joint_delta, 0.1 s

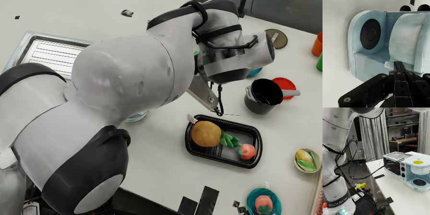R joints -39 37 1 -86 38 89 -49, 557 -220 184, 2 76 -65, -2 65 76, 0. Camera 96 -322 874, 47 10 -88, 20 -98 0

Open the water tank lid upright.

R508578513621497464550499
